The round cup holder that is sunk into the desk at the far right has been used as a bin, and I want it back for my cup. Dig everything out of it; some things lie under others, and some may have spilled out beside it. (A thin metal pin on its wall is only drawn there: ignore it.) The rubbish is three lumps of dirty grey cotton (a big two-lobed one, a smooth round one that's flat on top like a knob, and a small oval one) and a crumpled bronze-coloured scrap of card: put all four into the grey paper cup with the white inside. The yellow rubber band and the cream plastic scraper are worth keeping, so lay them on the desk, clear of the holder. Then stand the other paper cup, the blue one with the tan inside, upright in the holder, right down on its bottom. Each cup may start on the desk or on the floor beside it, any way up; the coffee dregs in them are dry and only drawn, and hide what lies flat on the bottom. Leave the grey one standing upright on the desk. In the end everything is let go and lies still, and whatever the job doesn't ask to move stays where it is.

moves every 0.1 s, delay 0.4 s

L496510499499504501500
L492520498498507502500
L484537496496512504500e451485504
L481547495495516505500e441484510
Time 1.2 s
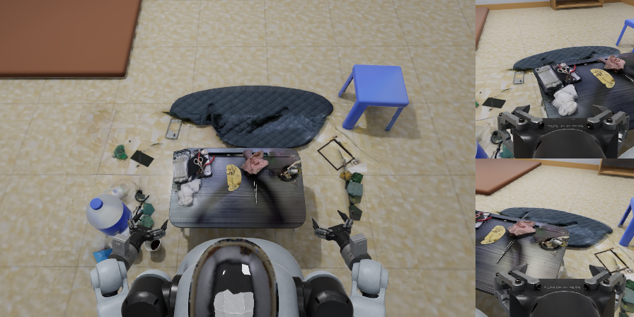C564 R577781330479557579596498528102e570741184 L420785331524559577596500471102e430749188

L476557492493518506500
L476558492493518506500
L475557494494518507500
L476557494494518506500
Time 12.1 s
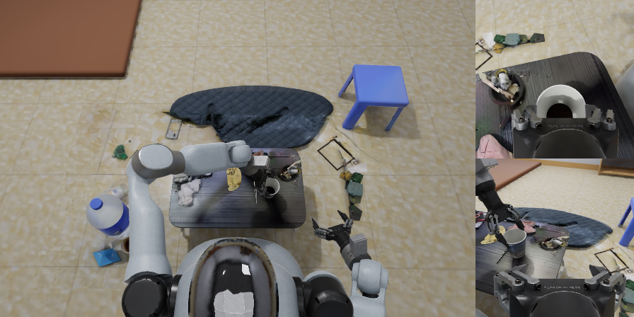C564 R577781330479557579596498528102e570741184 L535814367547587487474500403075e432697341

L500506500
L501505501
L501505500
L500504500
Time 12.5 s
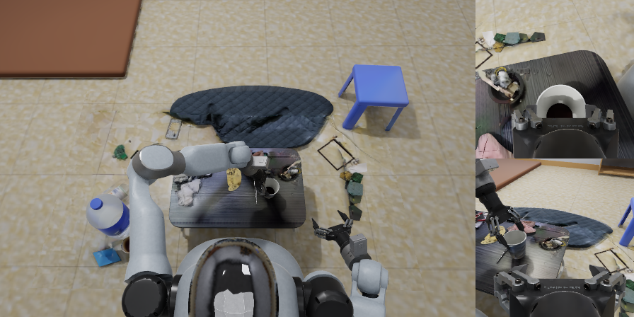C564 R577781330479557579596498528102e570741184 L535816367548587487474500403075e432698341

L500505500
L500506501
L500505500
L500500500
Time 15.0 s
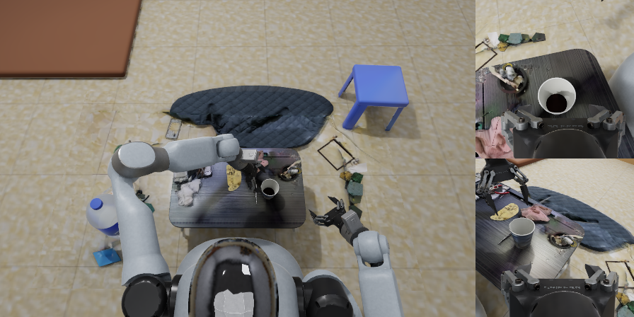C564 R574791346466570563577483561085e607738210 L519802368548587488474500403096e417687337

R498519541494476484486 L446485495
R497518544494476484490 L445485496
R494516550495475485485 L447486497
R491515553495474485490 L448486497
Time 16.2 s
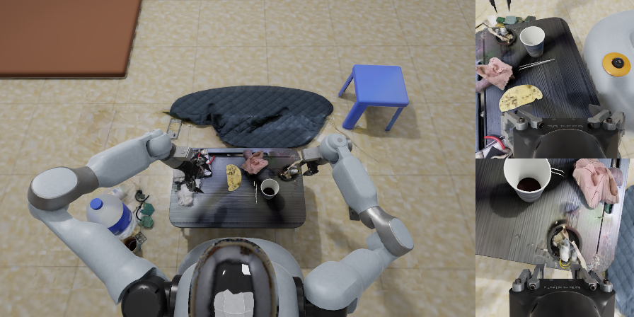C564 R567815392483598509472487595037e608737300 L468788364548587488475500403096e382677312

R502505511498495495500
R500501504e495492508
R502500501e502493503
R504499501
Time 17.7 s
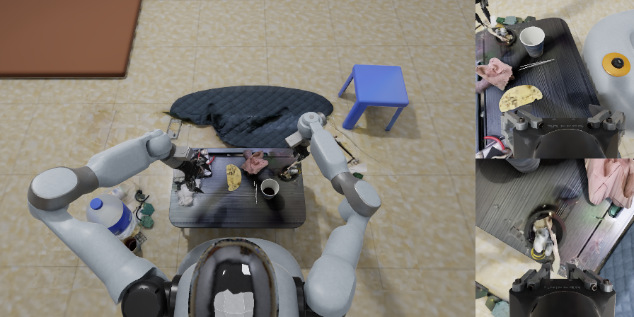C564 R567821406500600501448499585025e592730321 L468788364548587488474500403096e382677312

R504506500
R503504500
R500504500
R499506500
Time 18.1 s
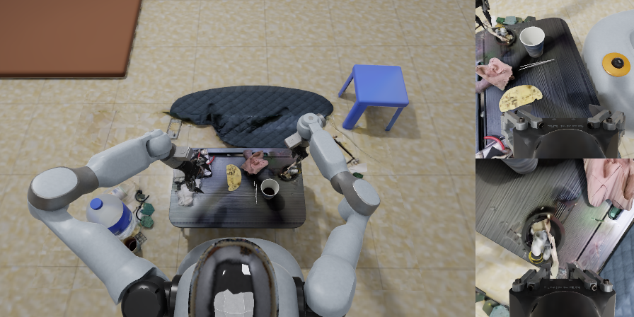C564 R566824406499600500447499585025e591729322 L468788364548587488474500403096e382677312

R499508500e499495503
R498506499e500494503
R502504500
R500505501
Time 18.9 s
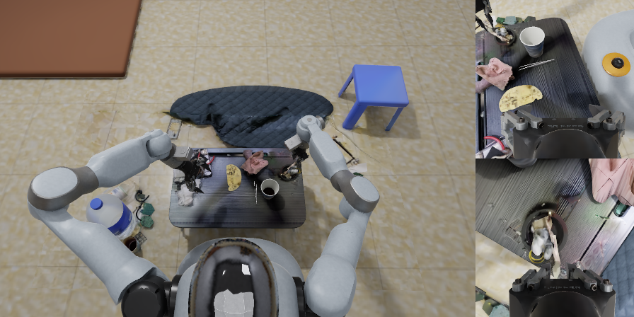C564 R567827406499600501448499585025e591727323 L468788364548587488474500403096e382677312

R499506499e499495503
R498506499e499495503
R502504501
R500504501
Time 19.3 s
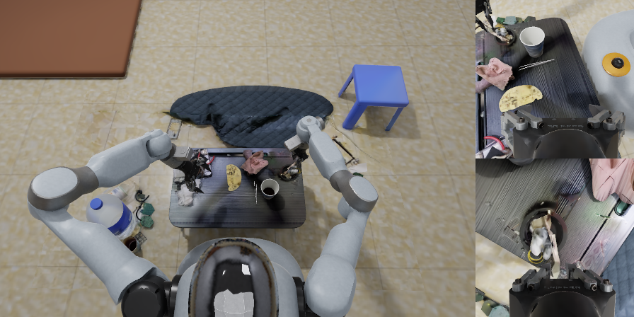C564 R567829406499600501448499585025e590727323 L468788364548587488474500403096e382677312

R498505501
R498505500
R499504499
R500500500
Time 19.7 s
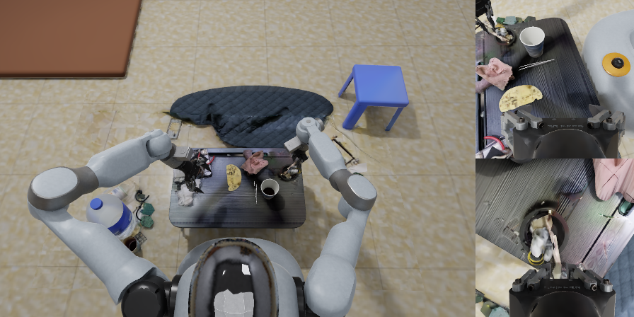C564 R567831406500600500448499585025e590727324 L468788364548587488474500403096e382677312

hold
hold
hold
R499501499
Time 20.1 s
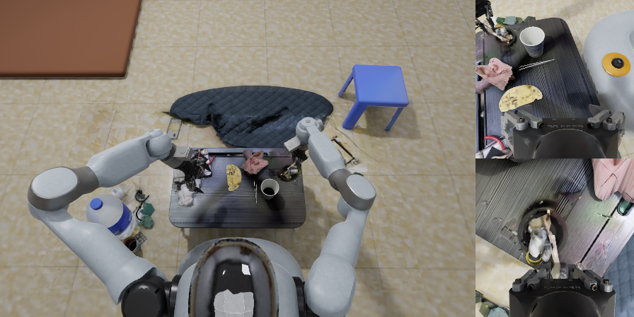C564 R567831406499600501448499585024e589727324 L468788364548587488474500403096e382677312

R498501498
R498501498500500500476
R499501499500500500476
R501501499500500500486
R501501499500500500486
R501501499500500500486
R501492500500499500490
R500483500500497500490
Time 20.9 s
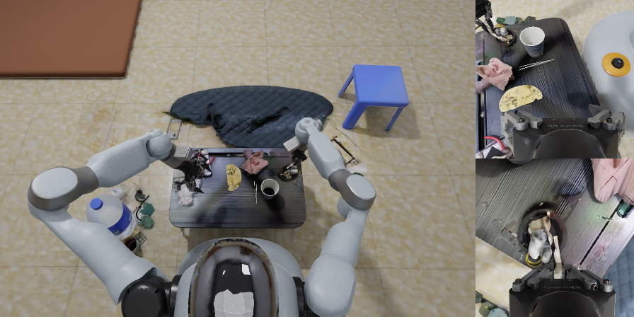C564 R566831406499600501448499585015e590727324 L468788364548587488474500403096e382677312

R498475495501495500490
R496472489501495501490
R493481471500494501490
R490490458501493500490e536489476
R488497447500491500490e536490473
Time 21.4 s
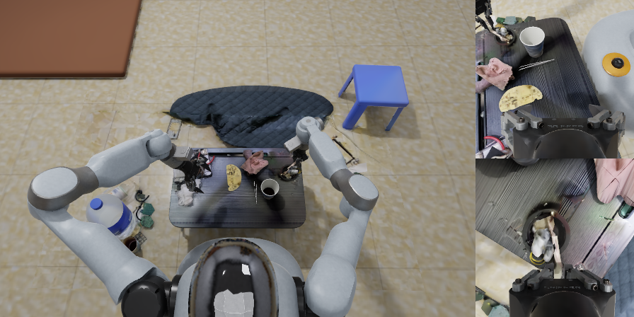C564 R567826405500600500445500583015e594725322 L468788364548587488474500403096e382677312

R489499444500490500490
R488498448500492501490
R488499448499492501490
R490498460500493500490
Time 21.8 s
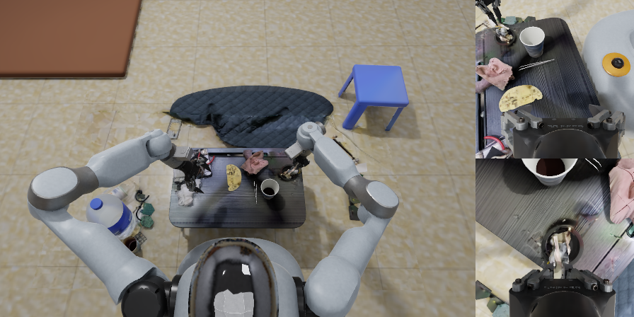C564 R565821390500600501438500578015e606722314 L468788364548587488474500403096e382677312

R493499470500495500490
R495499485
R498500495
hold
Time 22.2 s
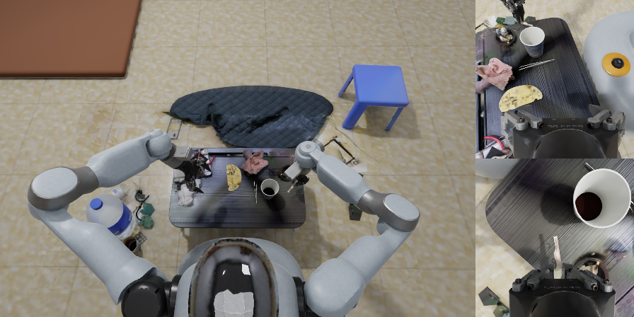C564 R562821371500600500430500572015e615720305 L468788364548587488474500403096e382677312

Re501495501
R500507500
R501514500e498505500
R500520500
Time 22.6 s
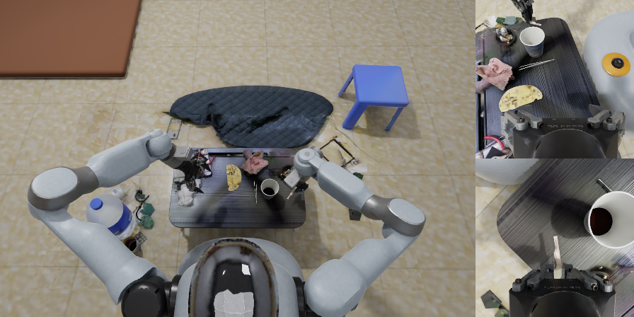C564 R561821367500600500429500570015e617719303 L468788364548587488474500403096e382677312

R498523499
R498518499
R499514498
R498507499500500500514
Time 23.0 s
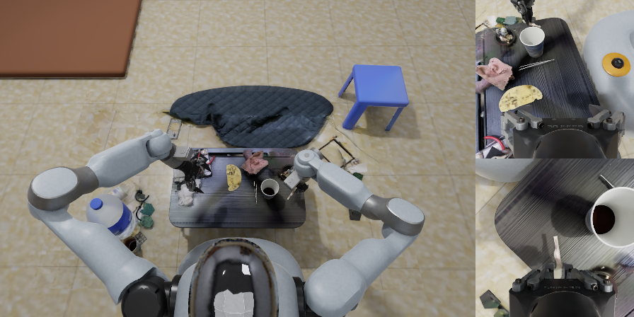C564 R561825367500600501429499570015e616720303 L468788364548587488474500403096e382677312

R499503500500500500512
R499500500500500501510
hold
hold
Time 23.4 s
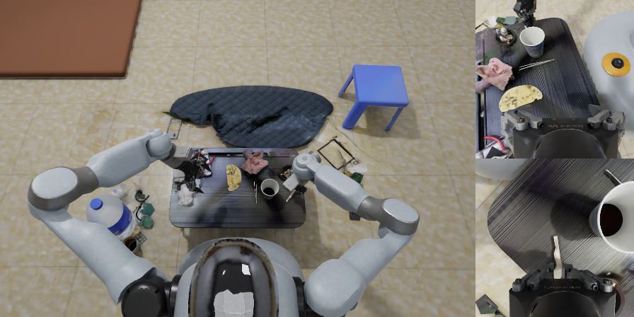C564 R561831367500600501429500570016e615722304 L468788364548587488474500403096e382677312

hold
hold
R499492501500504500500
R500484502500509500500
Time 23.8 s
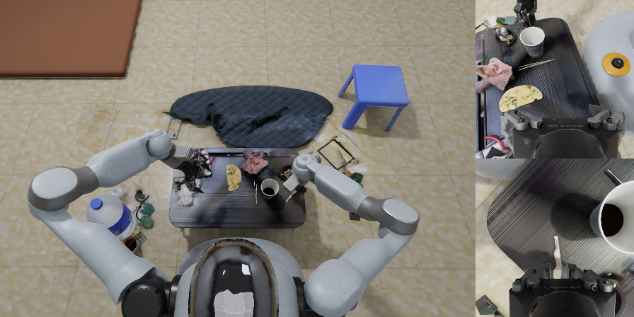C564 R561831367499600501429499570026e615722303 L468788364548587488474500403096e382677312

R501477513501516500509
R502476522501521500509
R503485538501523500513
R504493549501524500509e479500526
R506498551500525500512e475501528
R508499551500523499508
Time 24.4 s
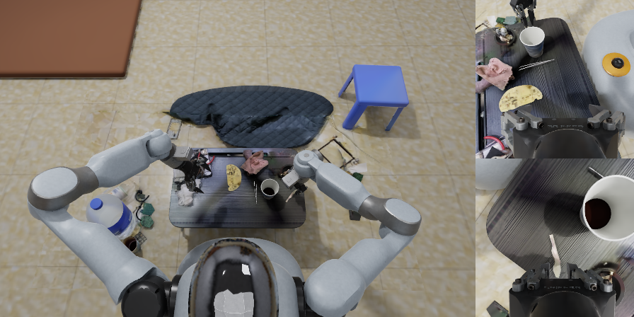C564 R561824370500600500446500584033e614722305 L468788364548587488474500403096e382677312

R506499539500518500507
R504499529501513500500
R503499515500507500500
R500499506
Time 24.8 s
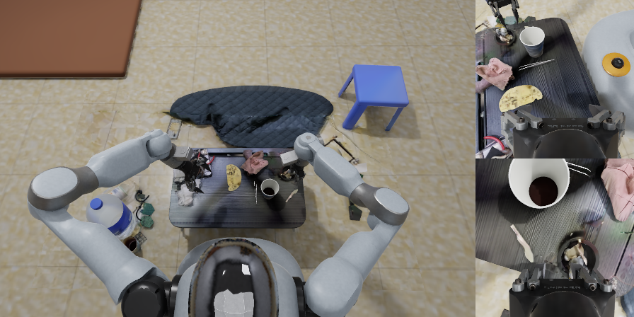C564 R562823388500600500476500597047e607722313 L468788364548587488474500403096e382677312

R499499501
hold
hold
hold
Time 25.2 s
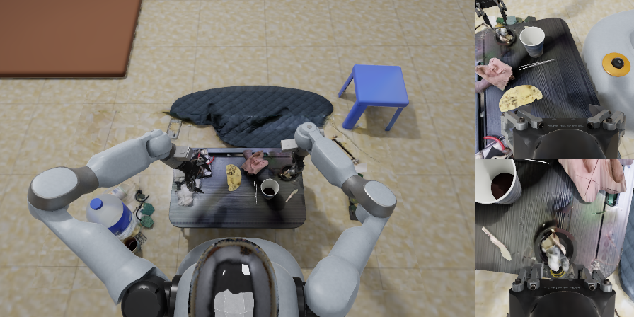C564 R563823395500600500488500599049e601723318 L468788364548587488474500403096e382677312

hold
R500504501
R500510501500501500500
R501514500
R501515498
R501514499
R500514499
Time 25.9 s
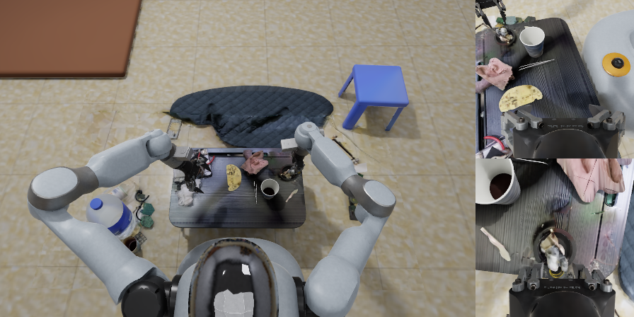C564 R563824396499600501488499599049e601724318 L468788364548587488474500403096e382677312

R501510498500500499460
R501505498500500499460e500497501
R501502499500500500461e501495502
R502501500500500500471
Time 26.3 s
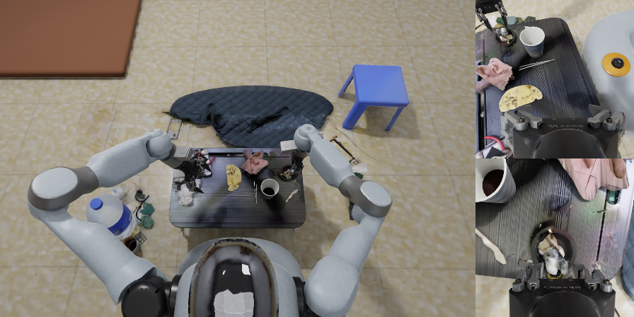C564 R563829396499600501489499599049e599725318 L468788364548587488474500403096e382677312

R503501500500500499471
R503501500500500499471
R501490499500497500490
R500480499500494500490
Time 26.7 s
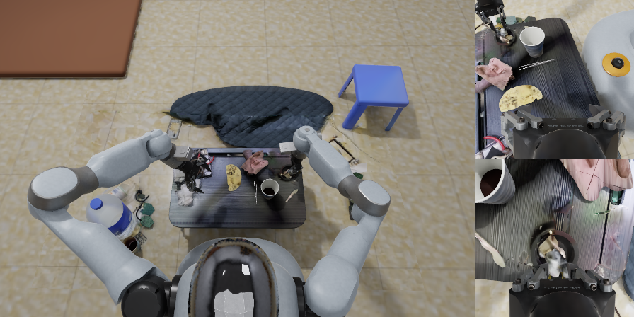C564 R562830395499600501489499599030e599725319 L468788364548587488474500403096e382677312

R492468494501490500490
R484464487501487500490
R474460478500483500490
R469459474500482500490
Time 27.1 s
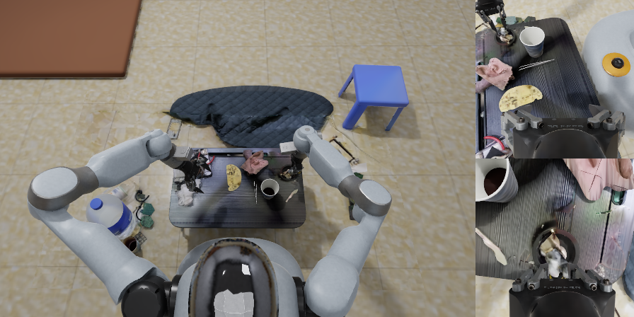C564 R563826395500600500485500599030e601723318 L468788364548587488474500403096e382677312

R463465469501480501490
R461473465501479500490e508477500
R459485461500481500490e502480504
R459492462500482500490
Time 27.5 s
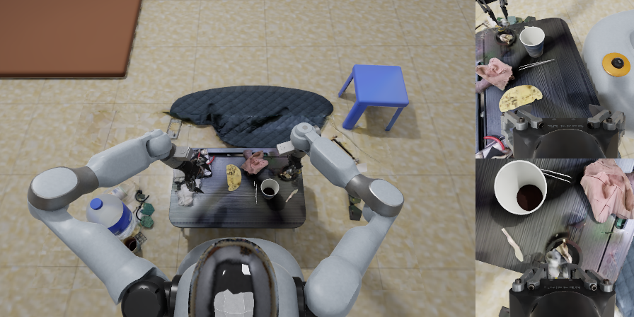C564 R555811387500600500465500594030e605716317 L468788364548587488474500403096e382677312

R467500469500486500490
R474503476500490500490
R487503487500496500490e496492505
R495502494e498491504
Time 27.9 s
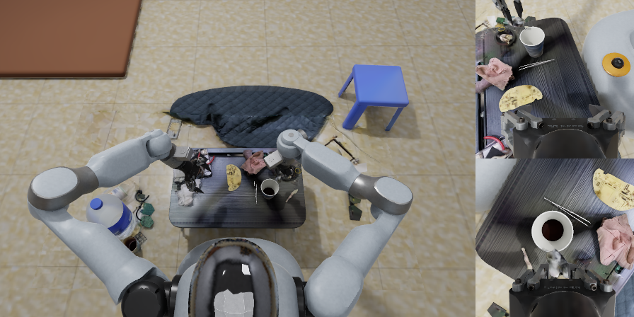C564 R540804373499600501442499582030e607710317 L468788364548587488474500403096e382677312

hold
hold
hold
hold
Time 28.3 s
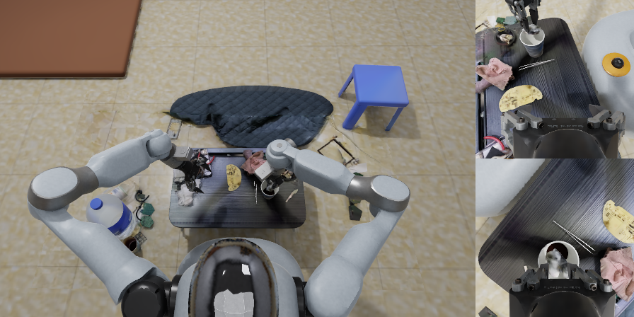C564 R534805367499600500436499576030e606709318 L468788364548587488474500403096e382677312

R498508501
R498516503
R500525501
R501530499e494506504
R501528497e494505504
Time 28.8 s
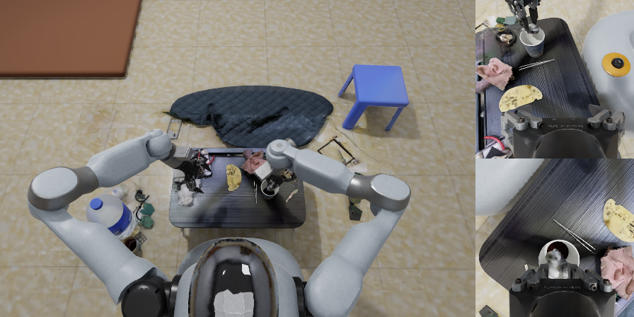C564 R533805368499600501436498576030e606709319 L468788364548587488474500403096e382677312

R502524497
R501514499500499500514
R501506499499499500513
R501501500500500500511
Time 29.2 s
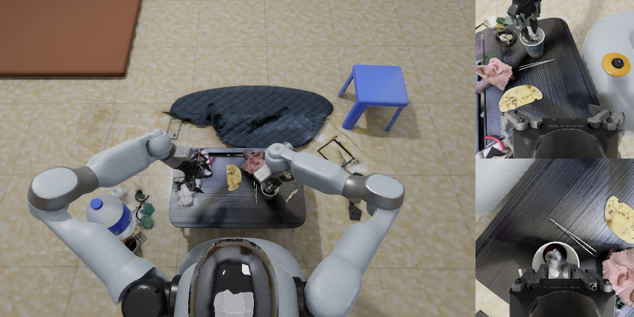C564 R533815368499600501436499576030e604711320 L468788364548587488474500403096e382677312

hold
hold
hold
hold
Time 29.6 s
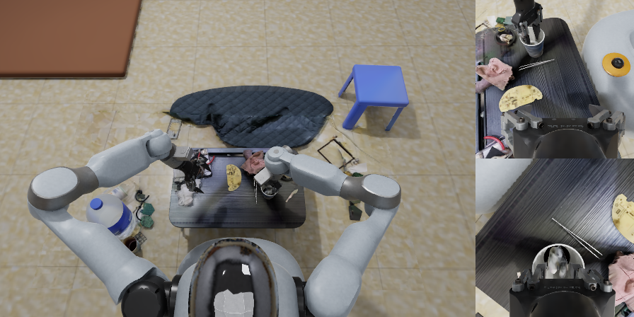C564 R533819368499600501435499576041e603712320 L468788364548587488474500403096e382677312

R500491500500499500500
R500481500500497500500
R502464504500494500500
R505453507500492500500
R519465523501492500500
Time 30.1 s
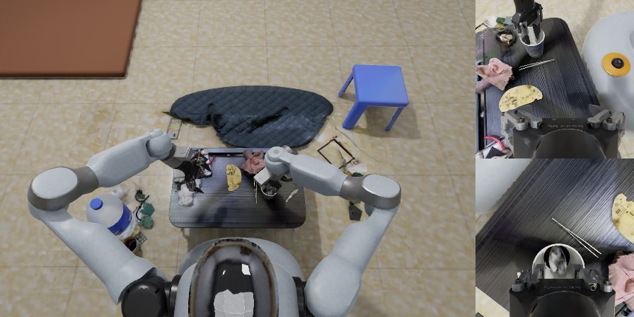C564 R534818367499600500435499576041e604711320 L468788364548587488474500403096e382677312

R532482535502491500500e506480498
R543503538501492499490e503488499
R543514537500492499490
R541525534500493499487
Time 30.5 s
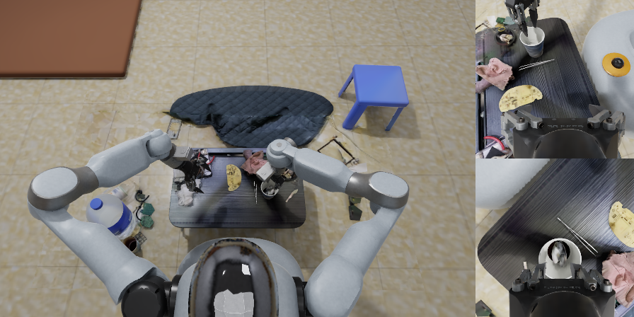C564 R536804371499600500426499568041e606705320 L468788364548587488474500403096e382677312

R537531531500493500492
R533535527499494500491
R532536525499496499494
R524529519500497499495
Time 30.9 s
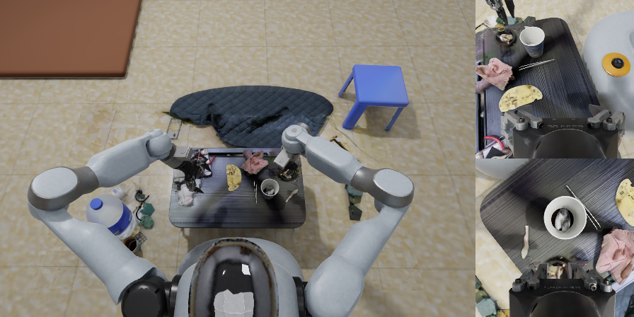C564 R552808386499600501418498557030e605703320 L468788364548587488474500403096e382677312

R518523513500498499500
R508512506
R502504502
hold
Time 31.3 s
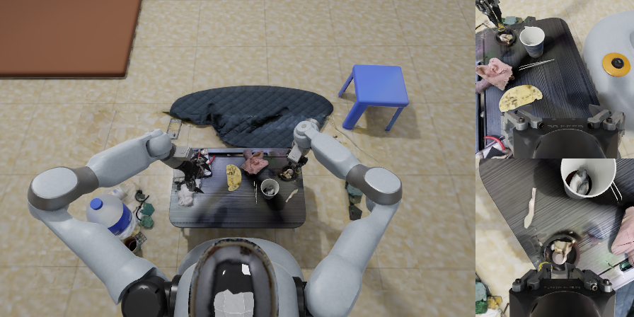C564 R564821396499600501414498550022e602708322 L468788364548587488474500403096e382677312

hold
hold
R499502499500496500500
R499503499500492500500
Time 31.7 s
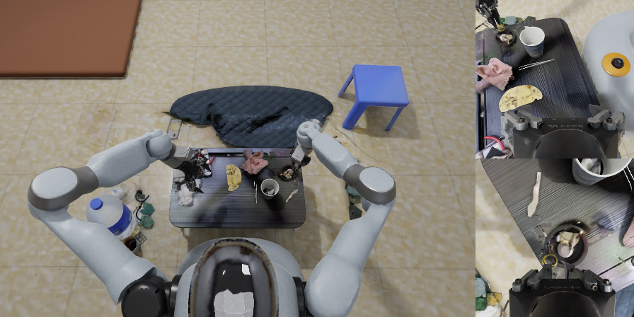C564 R566824398499600501413499550021e600710323 L468788364548587488474500403096e382677312

R500506498499488500500
R500508498499484500500
R501509497500484500500
R501509496500485500500
R500509496500490500495
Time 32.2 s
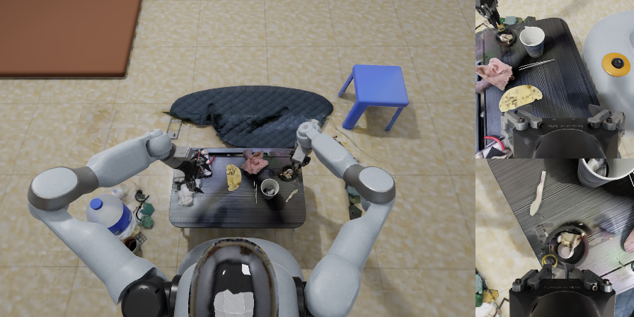C564 R566825398499600500408499540021e599710324 L468788364548587488474500403096e382677312

R501509498500495500495
R500509499e493494506
R500509499e492493507
R503504500500499498484
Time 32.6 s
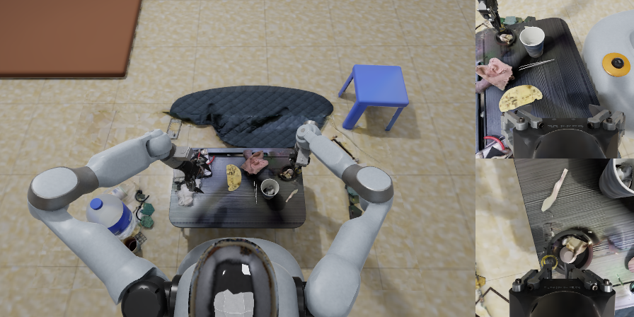C564 R566828397499600501402499520019e598710324 L468788364548587488474500403096e382677312

R503501501500500499485
R502500501500500499492
hold
hold
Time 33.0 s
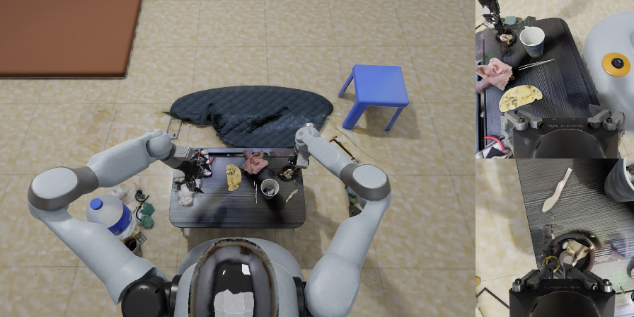C564 R565831397498600500402498518009e597709326 L468788364548587488474500403096e382677312

hold
R500490499500501500500
R500481498500502500500
R498481484501503500500
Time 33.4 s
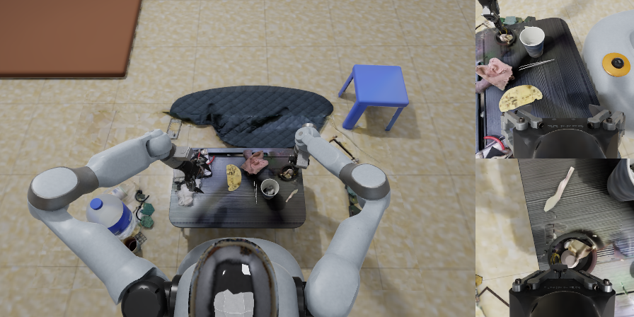C564 R566831397499600500402499518000e597709326 L468788364548587488474500403096e382677312

R496486470501504500500
R492494452499503501500
R491497447499503501500
R491499442499504501500
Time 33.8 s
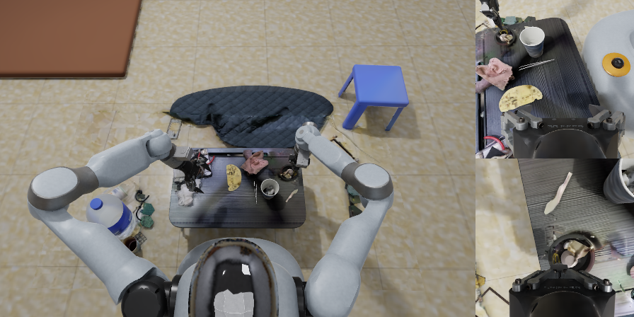C564 R566826395500600501402500521000e601706323 L468788364548587488474500403096e382677312

R491499442499504501500
R491499444499503501500
R491498446500503501500
R493499458500503500500
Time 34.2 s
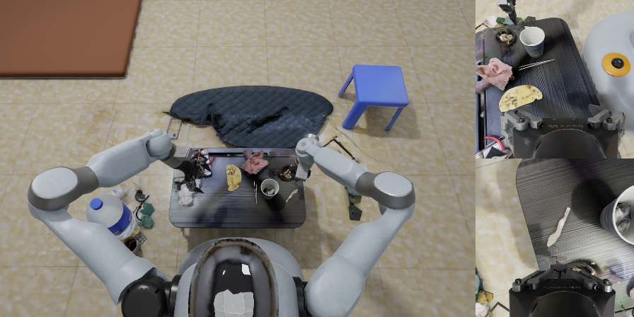C564 R564824376500600501404500528000e611703315 L468788364548587488474500403096e382677312

R495500467e512506483
R497500483e507507489
R498500493
hold
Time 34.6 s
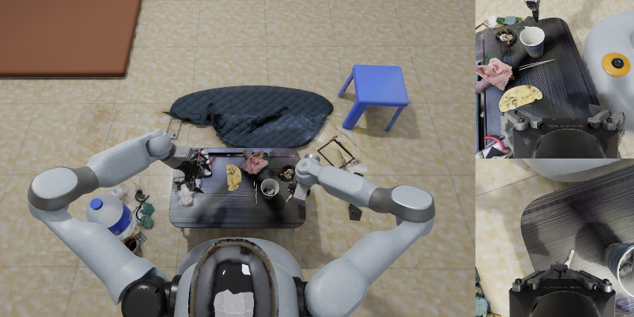C564 R561824356499600501406499533000e619702306 L468788364548587488474500403096e382677312

hold
hold
hold
hold
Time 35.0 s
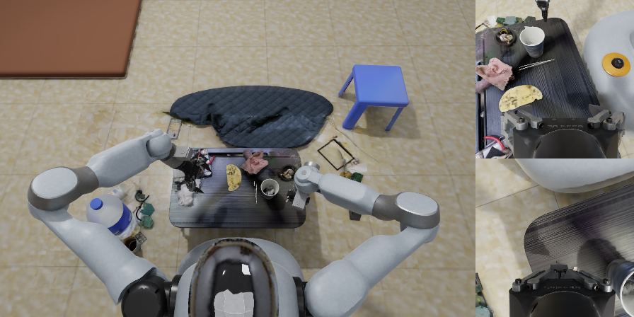C564 R560824352499600500406499533000e621703303 L468788364548587488474500403096e382677312

R502500510500498500514
R503500520500495500506
R504499539500491500507
R505498552501488500500
R508497561502487500507
R509497561501487500506e476506526
R509498560501488500509e473506527
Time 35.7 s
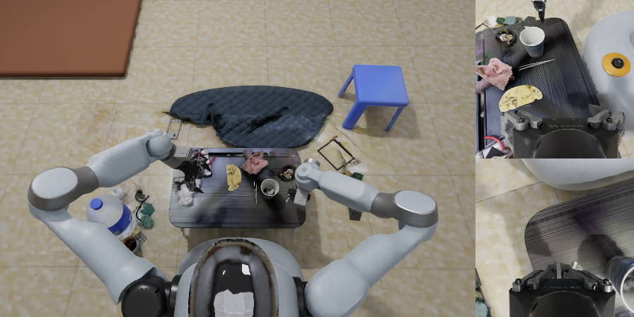C564 R561824358499600499403499525006e618703307 L468788364548587488474500403096e382677312

R507499557500489500506
R507499544500491499507
R517494538502492495500
R516495520501496496500
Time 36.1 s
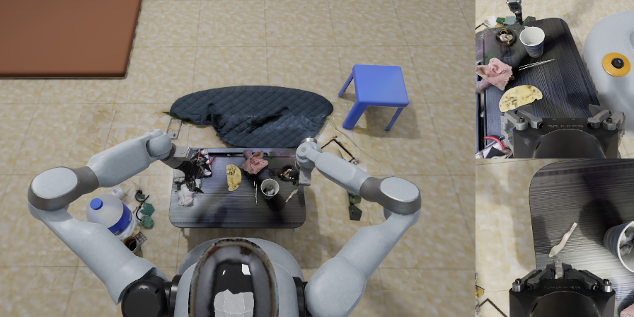C564 R564823382498600500400498505013e608701318 L468788364548587488474500403096e382677312

R512498507500499497500e486488508
R505499501
hold
R499499502
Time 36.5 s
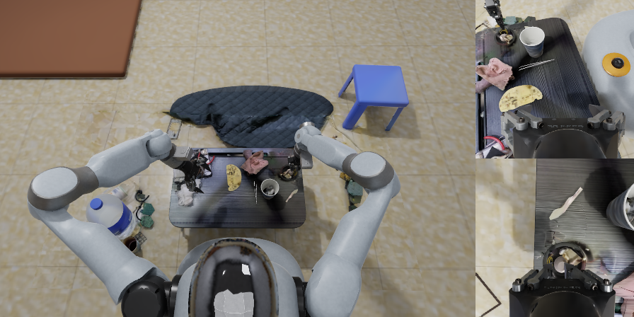C564 R564823395498600500400498495020e594691329 L468788364548587488474500403096e382677312

R498499501
hold
hold
hold
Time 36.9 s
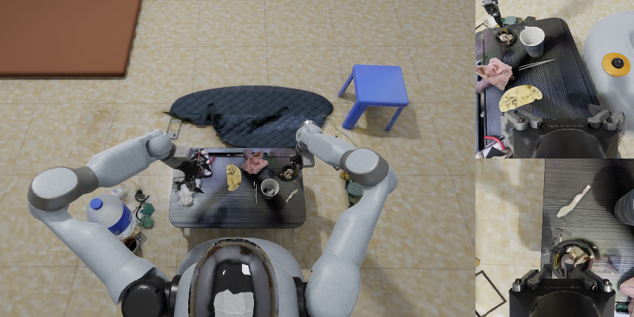C564 R566823395499600500400499495020e591689331 L468788364548587488474500403096e382677312

hold
R502507501500501500500
R504514502500502500500
R504517501
R503516500e488505506
R500511500500501500494e486500507
